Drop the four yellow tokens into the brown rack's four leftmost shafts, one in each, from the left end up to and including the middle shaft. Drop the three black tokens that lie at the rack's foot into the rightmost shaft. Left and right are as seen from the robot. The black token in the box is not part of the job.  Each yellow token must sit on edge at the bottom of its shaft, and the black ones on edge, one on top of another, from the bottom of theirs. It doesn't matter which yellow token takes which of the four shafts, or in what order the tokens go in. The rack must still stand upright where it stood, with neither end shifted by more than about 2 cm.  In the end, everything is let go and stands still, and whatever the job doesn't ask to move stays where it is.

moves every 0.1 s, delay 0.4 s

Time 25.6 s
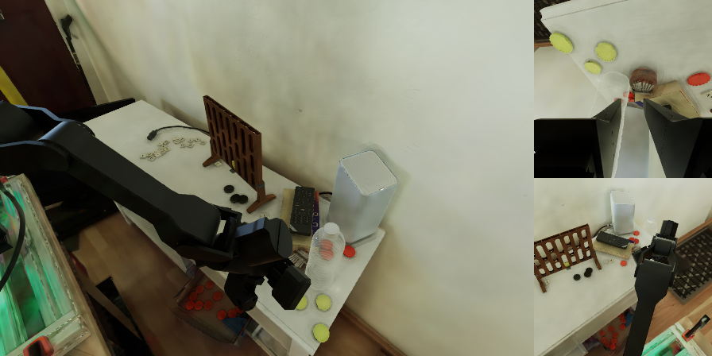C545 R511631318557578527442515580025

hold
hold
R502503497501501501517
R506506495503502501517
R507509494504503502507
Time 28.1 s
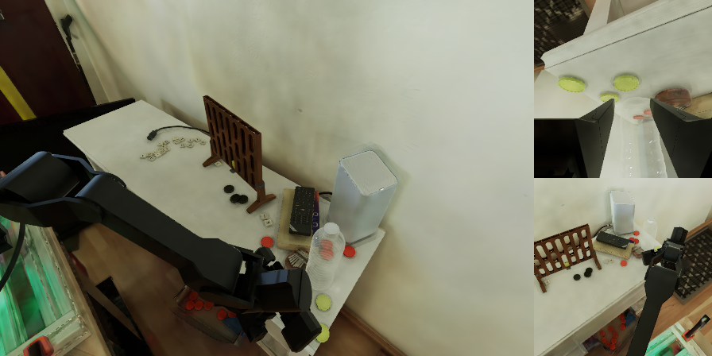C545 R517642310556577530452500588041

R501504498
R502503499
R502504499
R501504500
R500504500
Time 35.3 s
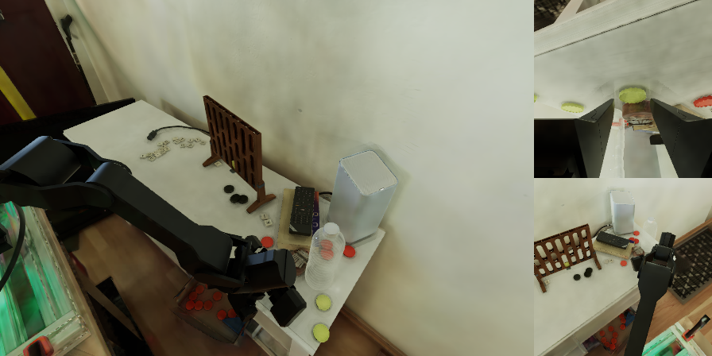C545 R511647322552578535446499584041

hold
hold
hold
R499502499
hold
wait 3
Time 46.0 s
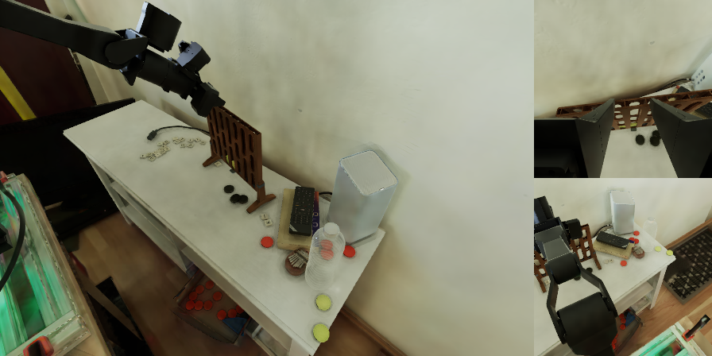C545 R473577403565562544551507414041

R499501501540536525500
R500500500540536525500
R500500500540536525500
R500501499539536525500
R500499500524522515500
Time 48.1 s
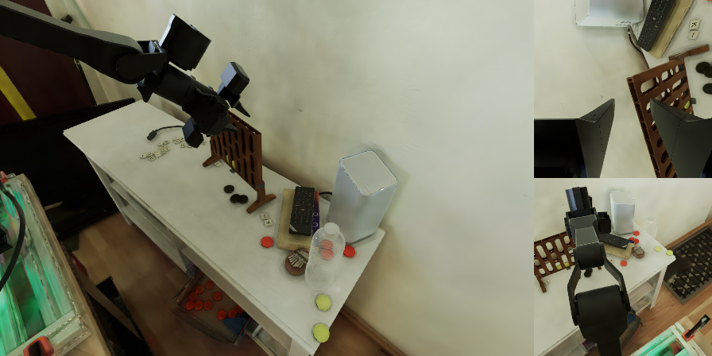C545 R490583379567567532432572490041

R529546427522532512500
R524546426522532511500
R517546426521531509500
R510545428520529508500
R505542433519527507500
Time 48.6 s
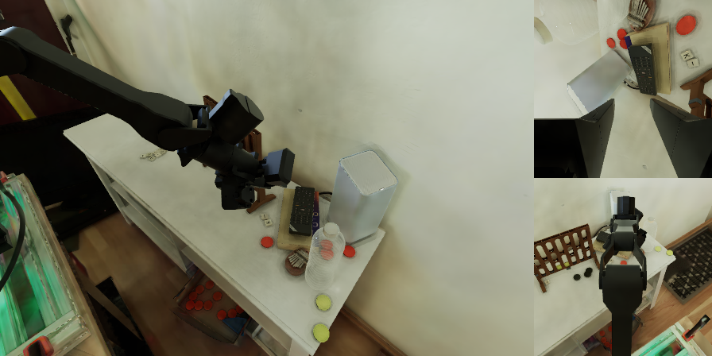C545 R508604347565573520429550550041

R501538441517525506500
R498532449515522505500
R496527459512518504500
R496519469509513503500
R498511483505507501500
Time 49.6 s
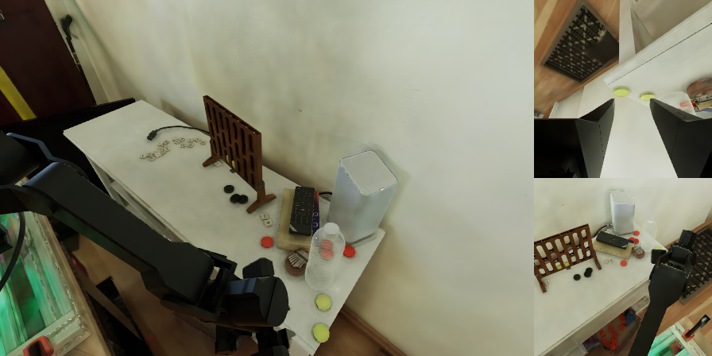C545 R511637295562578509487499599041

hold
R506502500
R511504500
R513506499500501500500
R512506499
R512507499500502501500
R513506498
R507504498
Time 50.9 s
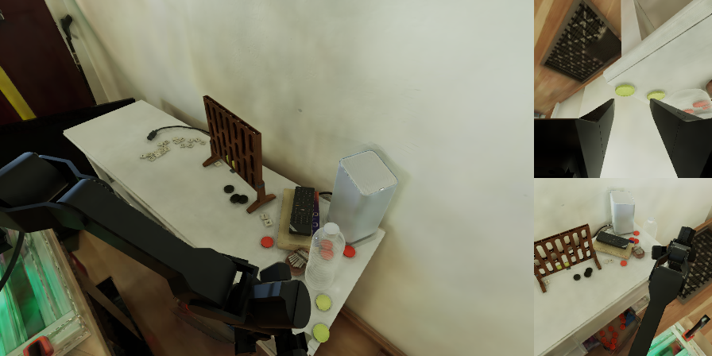C545 R519640294562578508489499599041

R507505498500502500500
R504504499
R504503499
R505504499
R505504498
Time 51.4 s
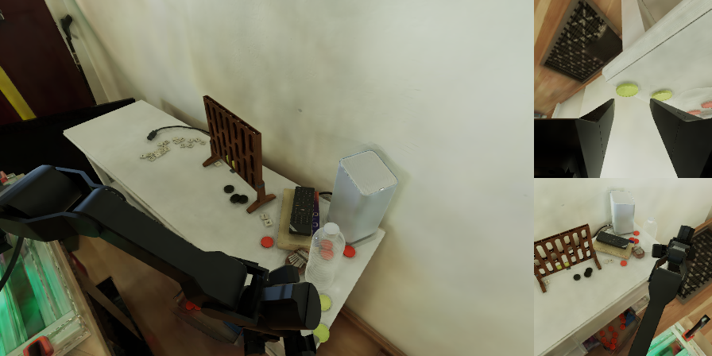C545 R523642294562578507490498599041

R505503499
R504503499
R503503499
R503504499
R503503499
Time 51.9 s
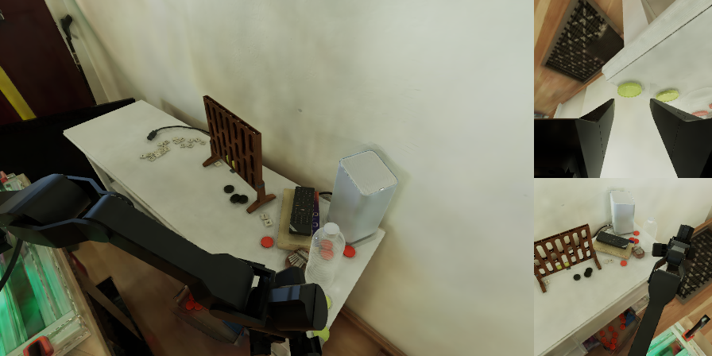C545 R526644293562578507491499600041

R503503499
R503504499
R502504499
R502504499
R501504499
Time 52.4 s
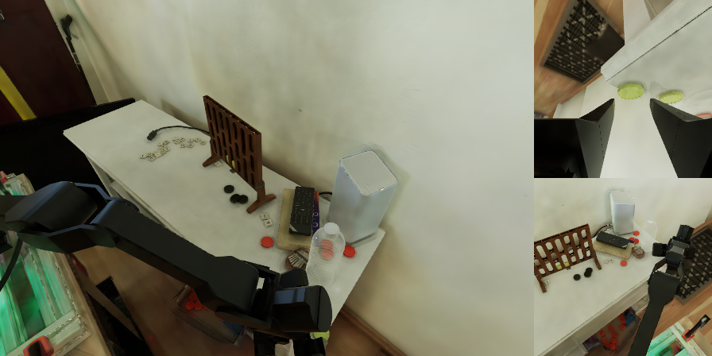C545 R527645293562578507491499600041

R500504499
R500503500
R500503501
hold
hold
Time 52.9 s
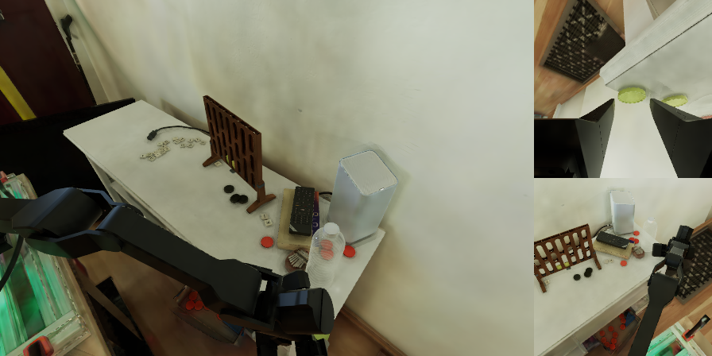C545 R528647293562578507491498600041

hold
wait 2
R500500500500501500484
R500500500500501500484
R500500499500500500495
hold
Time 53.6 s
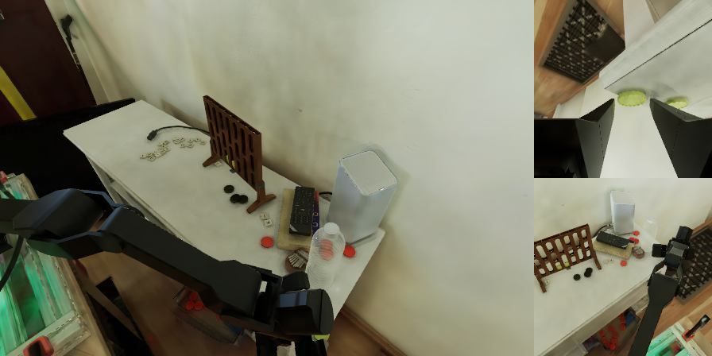C545 R528648293562578507491498600041

hold
hold
R498495502
R495490504
R496493503
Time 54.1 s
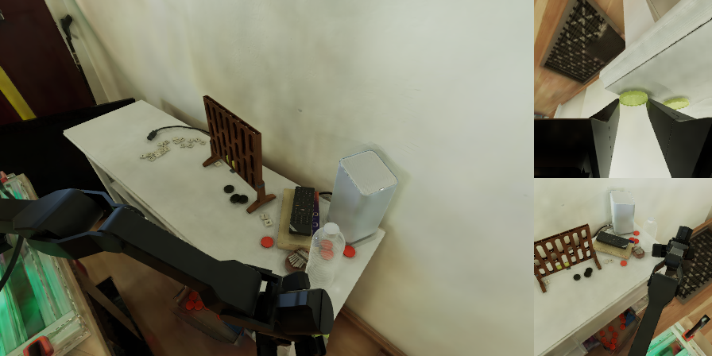C545 R528648293562578506492499600029

R500496502
hold
hold
hold
R498492503
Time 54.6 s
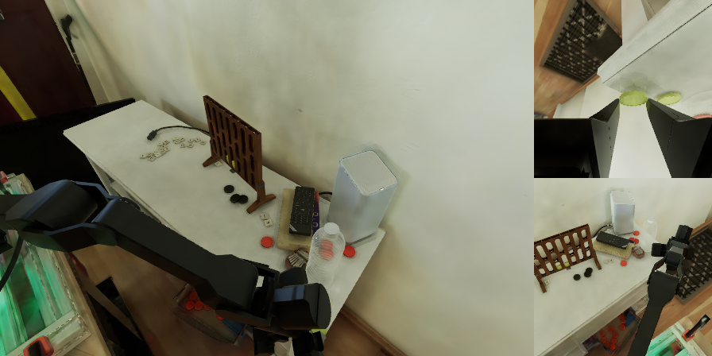C545 R527646294562578507491498600029

R496485505499499500500
R490479512497495499500
R486476518494491498500
R480473525491487498500
R477470528489486498500
R477468528489485497500
R477469529489485497500
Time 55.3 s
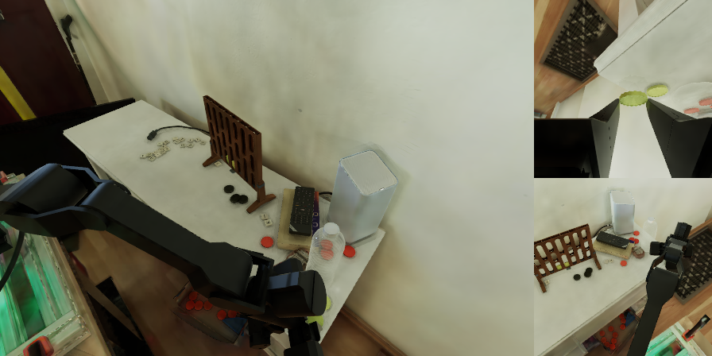C545 R524640298562578507487501599029

R476471529489484497500
R477470529489484497500
R477470528489485497500
R478469529490485497500
R477470528490484497500
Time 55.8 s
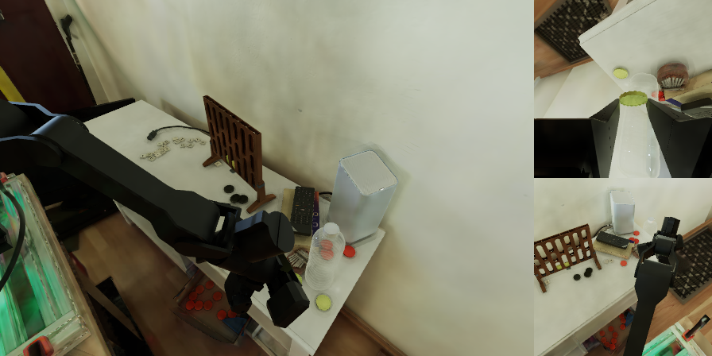C545 R514625312563577510463519591029

R477471528489484497500
R477472528489484497500
R477472527490485496500
R478471527490484496500
R478472526490484496500
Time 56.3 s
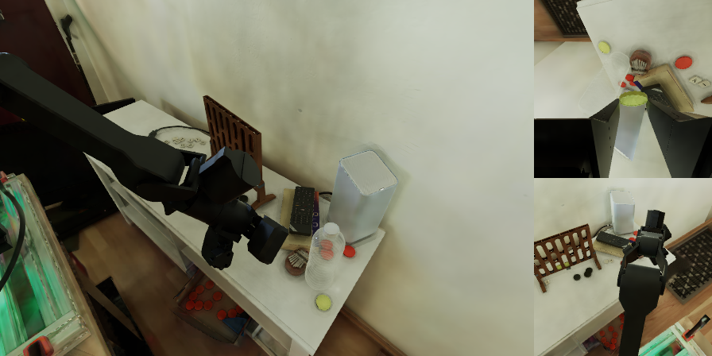C545 R503610327564576513441536573029

R478472527490484496500
R478473527491484496500
R479472527491484496500
R479472526490484496500
R487484515478474492500
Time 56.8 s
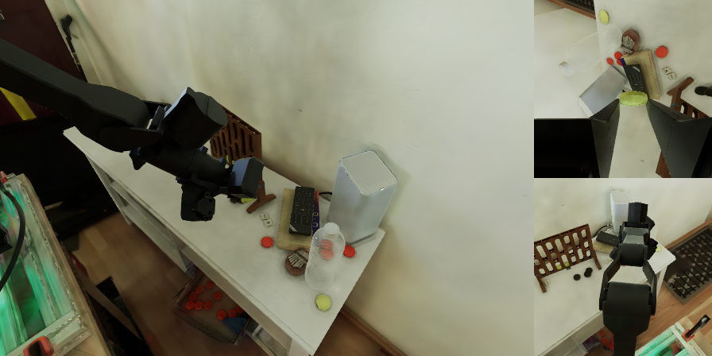C545 R492595341564575518427551546029

R496495504467463488500
R500500499462457486500
R500499500462457486500
R500500500477475491500
R501500500493491497500
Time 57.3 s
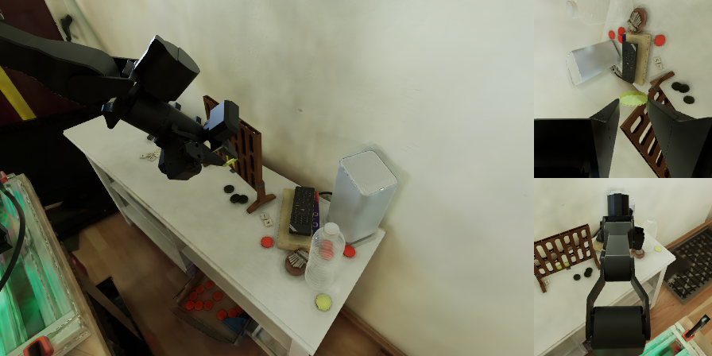C545 R483584352563574523423564503029

hold
hold
hold
hold
hold
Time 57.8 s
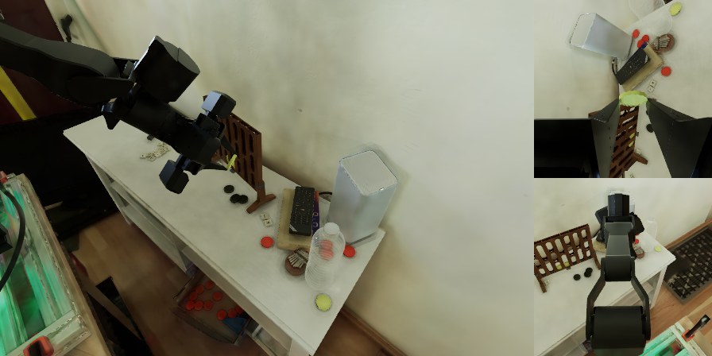C545 R484584351563574522445563445029

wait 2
R500499503499499499500
R500499512496494497500
R499500524492488495500
R498501534488482493500
R496499543486478491500
R493500551483475489500
R489499557482472487500
R485498561481470485500
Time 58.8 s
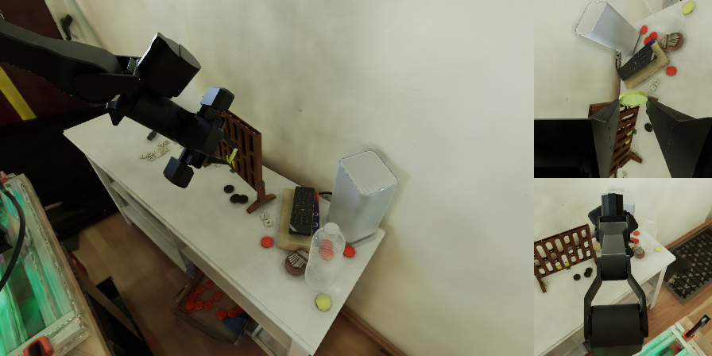C545 R484584358564573525455561435029

R481499562481470485500
R478499560481471484500
R476499557483473484500
R475499553484475484500
R475499546486478486500
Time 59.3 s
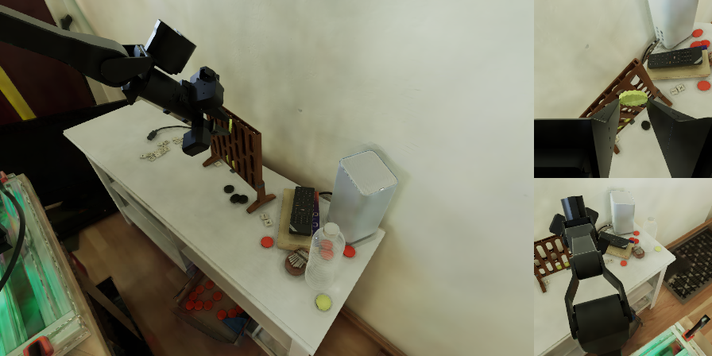C545 R479584385564569534505541409029

R478499538489482488500
R483499527492487491500
R490500516496492495500
R496500506498497498500
hold
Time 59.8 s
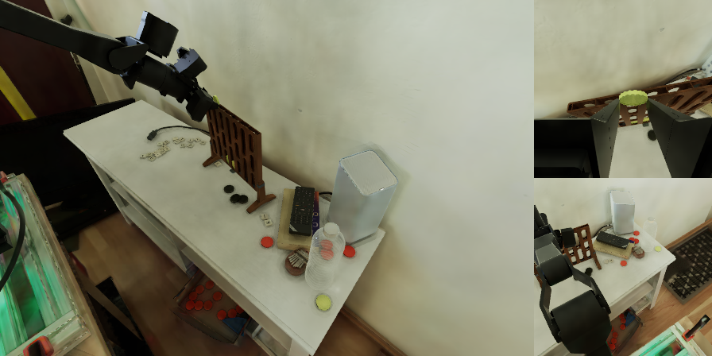C545 R468583412563563545552508415029

hold
hold
hold
hold
hold
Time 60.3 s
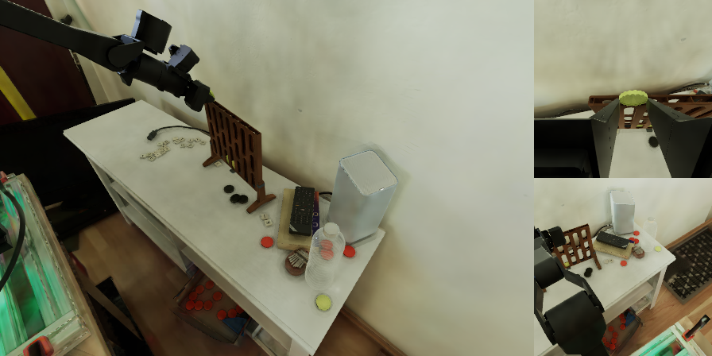C545 R464583418563562547561499420029

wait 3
R502500501
R503500502
R503501503
R502503502
R502503501
R503502502
R502504502
R502503501
R501504500
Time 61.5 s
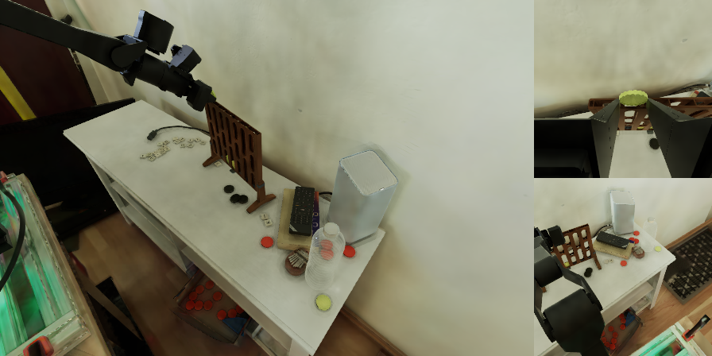C545 R465584419563562547561499420029

R500504500
R500504500
R500505500
R500504500
R499502500
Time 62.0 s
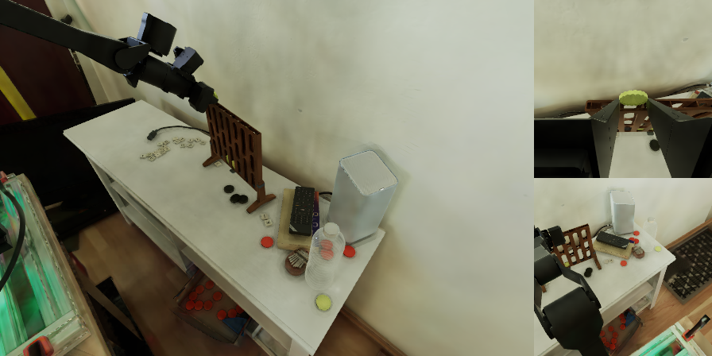C545 R466585419563562547560499420029

hold
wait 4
R500500499500500500514
R500500500500500500514
R500499500500500500507
hold
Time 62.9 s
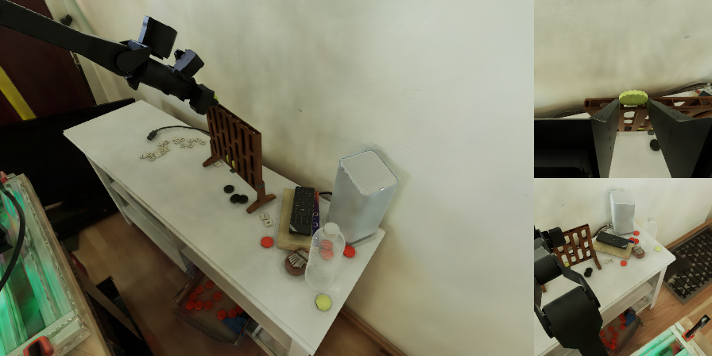C545 R466586419563562547560499420029

hold
hold
hold
R500493496
R500486492501501500500
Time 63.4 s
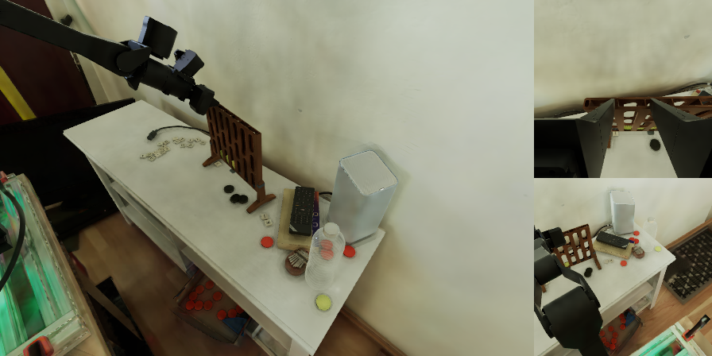C545 R466586419563562547560499420040

R499481482503505503500
R499479474506509505500
R499477464508512508500
R499475459509514509500
R499474457510515509500
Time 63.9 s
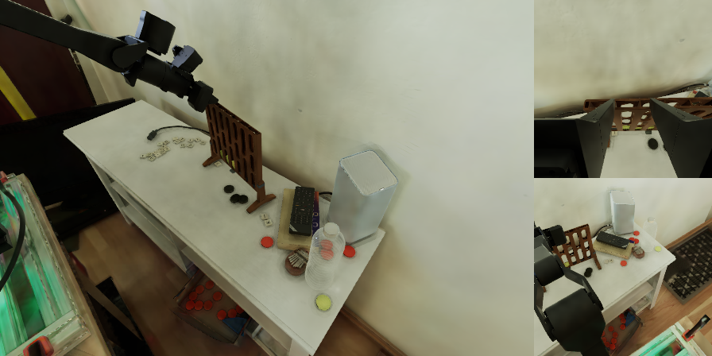C545 R466583417563562547559500420040

R498475458510515509500
R499485475522523516500
R500496491533532522500
R499502501539536525500
R500501500539537525500
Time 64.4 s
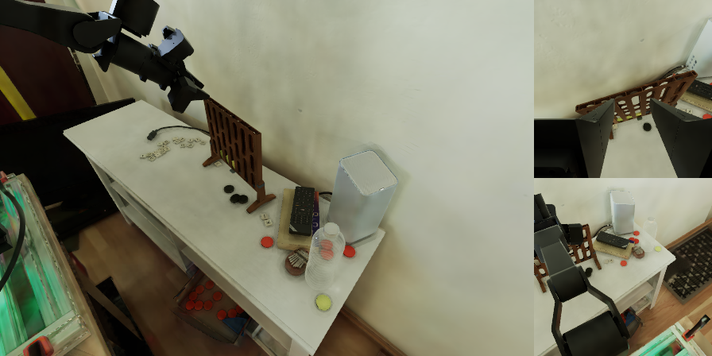C545 R466570398565563541538519410040

R500501499539537526500
R500501500539537526500
R500500500523522515500
R500501500508507505500
hold
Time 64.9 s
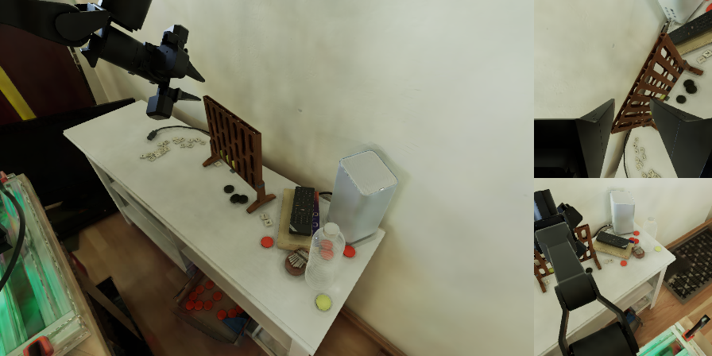C545 R465567394565564541473570434040

hold
hold
hold
R503503499500501501500
R512506494503505503500
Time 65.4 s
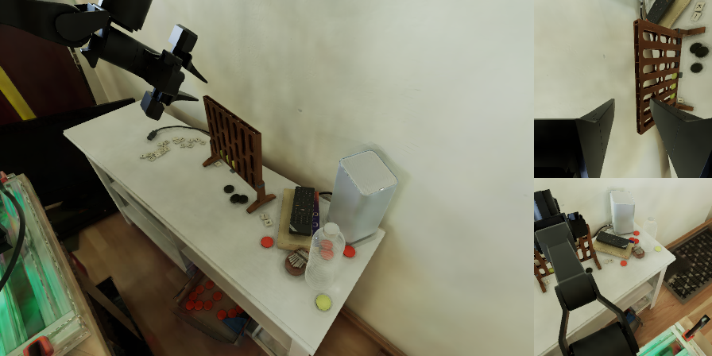C545 R465567394565564541447577465040

R524514487507510506500
R536522478510515509500
R545530471513519512500
R551536461516523514500
R553543451519526515500
R554548441521529515500
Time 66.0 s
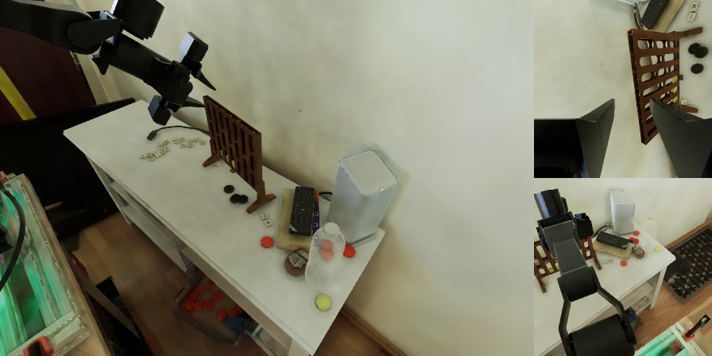C545 R472571390565565538439576475040

R551552433522531515500
R545554426523531515500
R537556422524531514500
R529556421524531512500
R521553423522529511500
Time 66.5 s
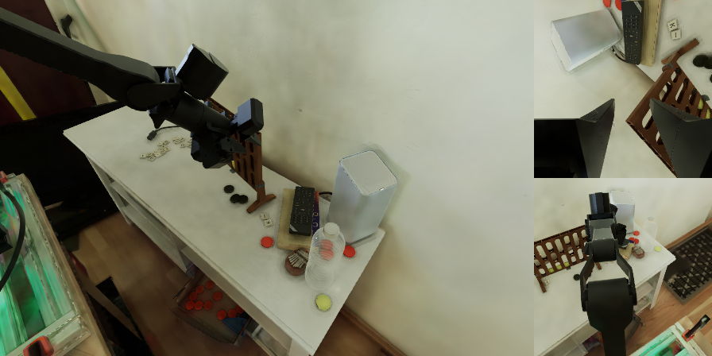C545 R496592366565570530424558529040

R513549428520527509500
R506544436518524508500
R501537448515519506500
R499527462512514504500
R499515478507508502500
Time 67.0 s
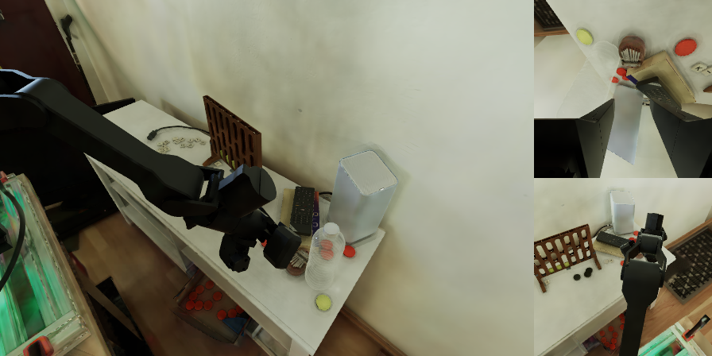C545 R510620327564573524446520582040

R500506492503503501500
hold
hold
hold
hold
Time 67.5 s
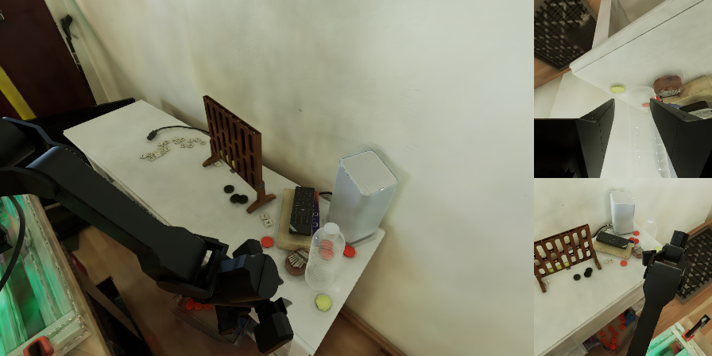C545 R510634307564573522469498595040

R505502500500500500460
R510504500500500500460
R512506500500500500474
R512505501
R513505500
R513506500
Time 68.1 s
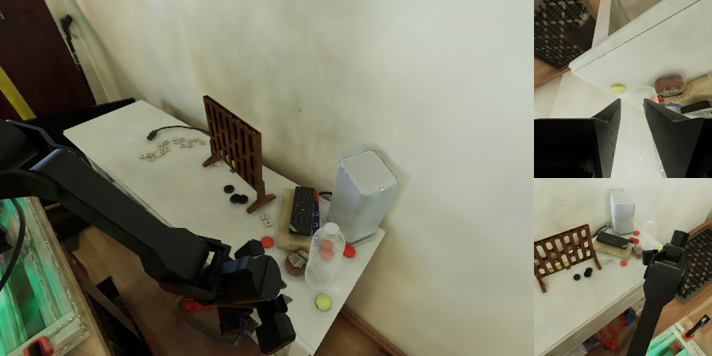C545 R511634307564573522469498595015

R512507500
R512506500
R512506500
R511507500
R511507500
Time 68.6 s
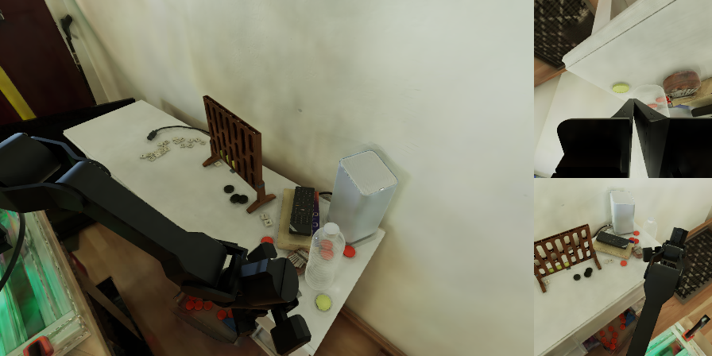C545 R517637307564573522469498595000

R512507500
R512506500
R512506499
R511507500
R511508500
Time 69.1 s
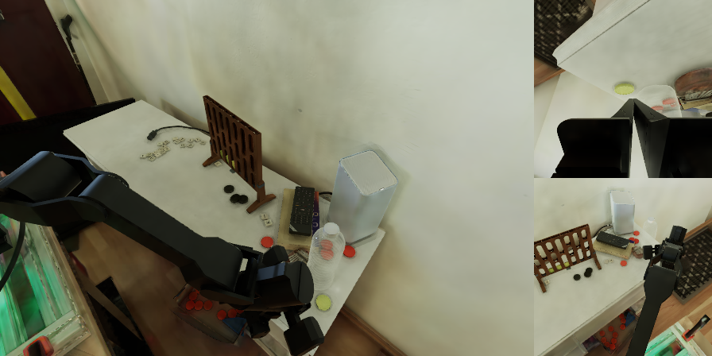C545 R523641308564573522469498595000

R511508501
R509509500
R505506500
R501505499
R500505499
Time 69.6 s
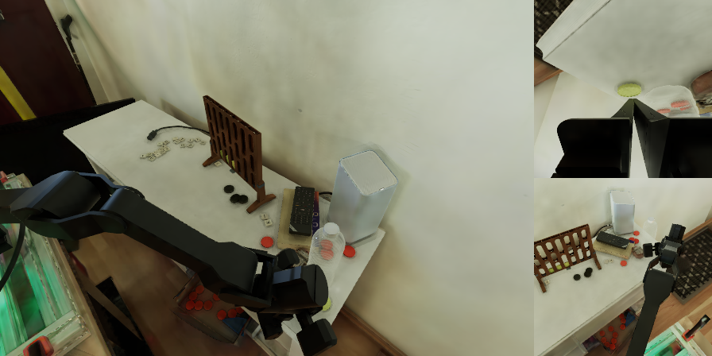C545 R529644308564573522469498595000

R500505499
R500503499
R497503499
R494503496
R492503495
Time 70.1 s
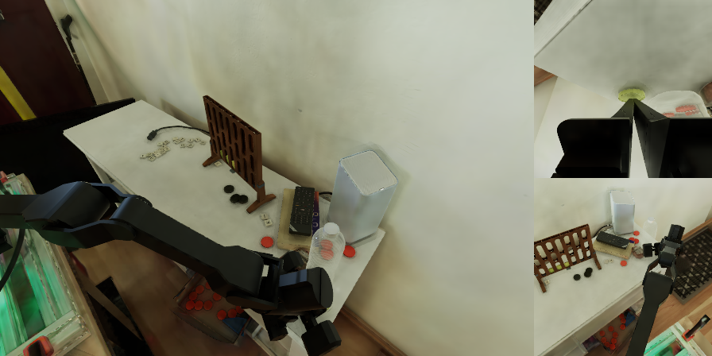C545 R531647308564573522469498595000

R492503495
R495503497
R494504497
R493503497
R494503497
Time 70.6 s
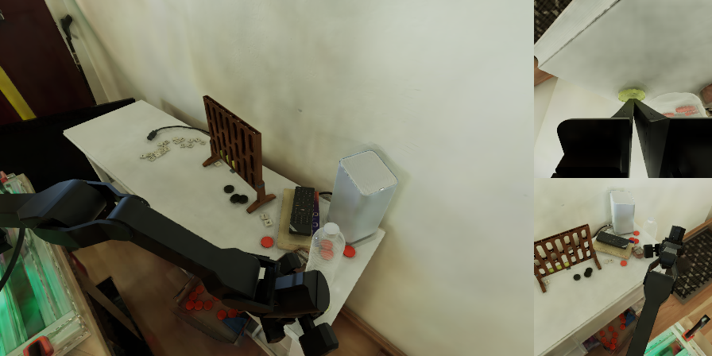C545 R529647307565573522469498595000

R495503497
R495503497
R494503497
R495503498
R497499499
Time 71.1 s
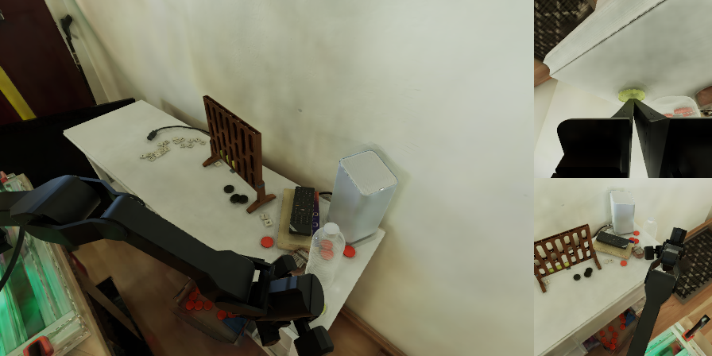C545 R527647306565573522469498595000

R498496500
R500494500498502504540
R502491500497503508540
R502493500498502506534
R500498501500500502512
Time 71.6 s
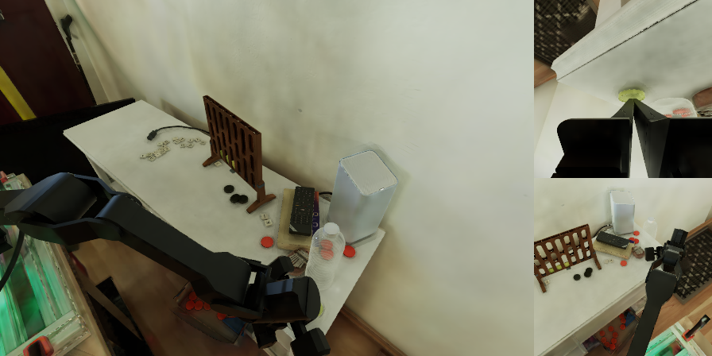C545 R526647305564573523469498595000

R498502499
hold
hold
hold
hold
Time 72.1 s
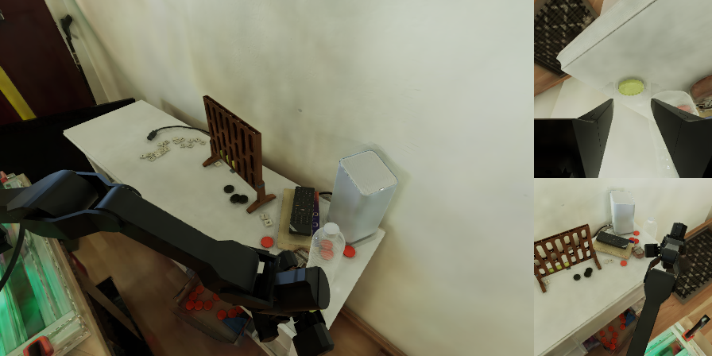C545 R526644305559578519471498596043

R501502501
R502503500
R501505501
R500506500500499500500
R500506500
R501505500
R500505499
R500505499
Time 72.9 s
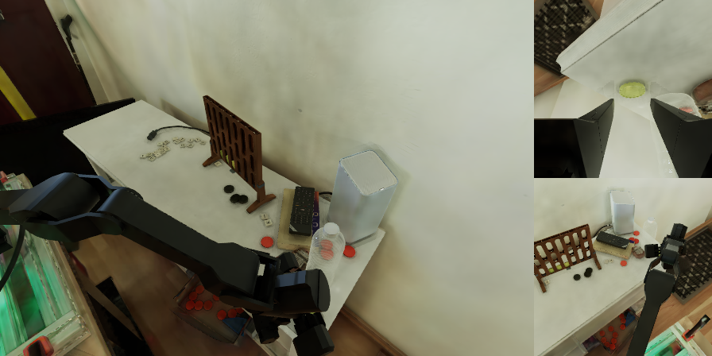C545 R526645305559578520471498596042

R500505499
R500503500
R500501499
hold
hold
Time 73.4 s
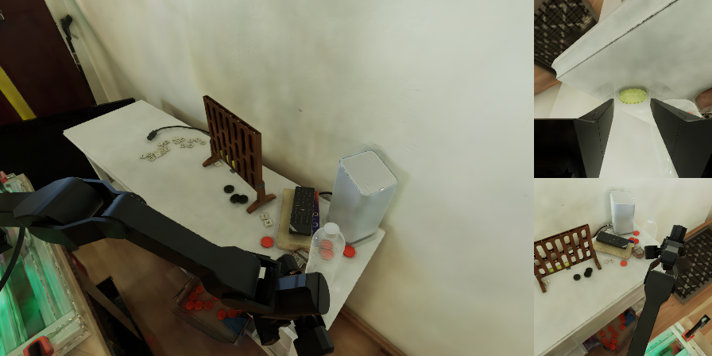C545 R526647305559578520470498595042

hold
R499502500
hold
hold
R501500501
R502501502
R502501501500499500483
R501500500500500500483
R500501500500500500495
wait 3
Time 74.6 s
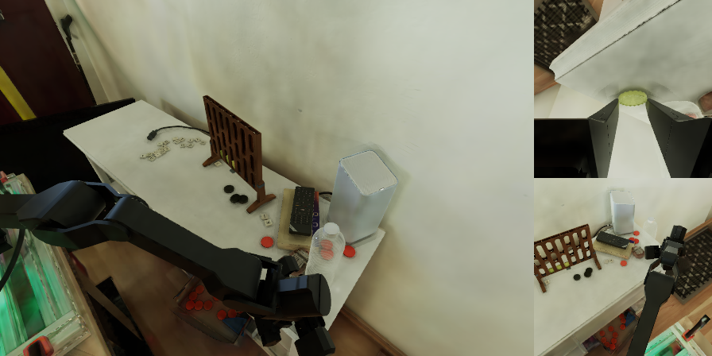C545 R527648305559578520470498595030

R497495501500500500507
R495490501
R497492501
R500495500
hold
hold
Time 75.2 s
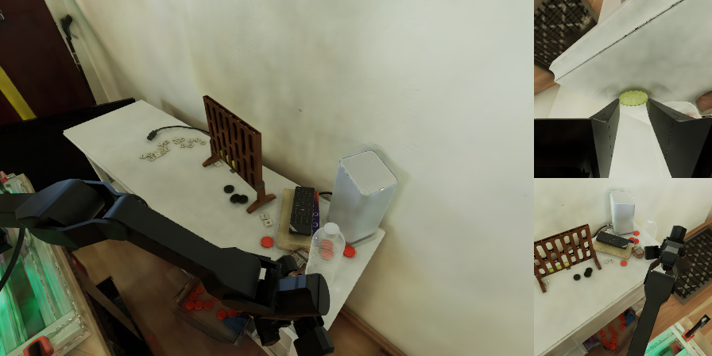C545 R526647305559578520469498595029

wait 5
R497493501
R493487503499499500500
R485477506496496499500
R478472508493493498500
R470465511490489496500
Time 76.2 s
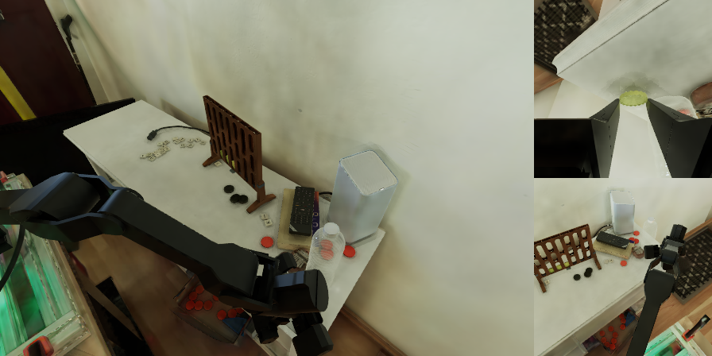C545 R526645306559578520469499595029

R465460514488487495500
R463458515487487495500
R463459514486487496500
R463459514487486496500
R463458514487486495500
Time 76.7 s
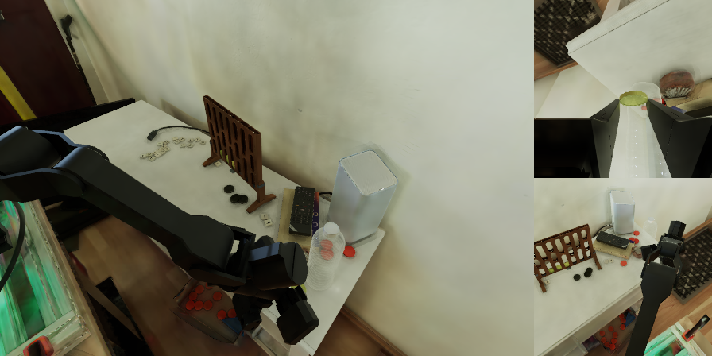C545 R516632310560578519459509591029

R463458514487486495500
R463459514486486496500
R463459514486485496500
R464459514487486496500
R465460514487486496500
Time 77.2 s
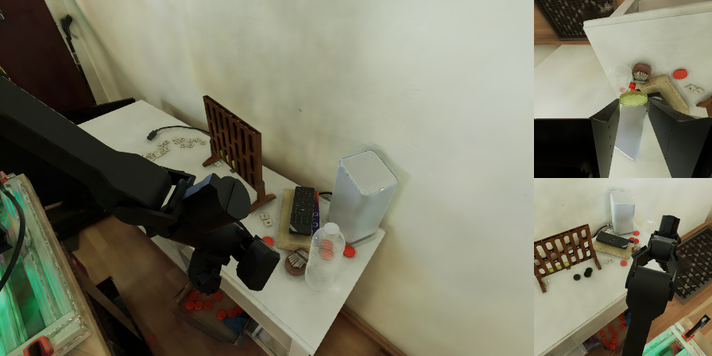C545 R498610317562577516440532573029

R464461514487486496500
R478477508492491498500
R492493503497497499500
hold
hold
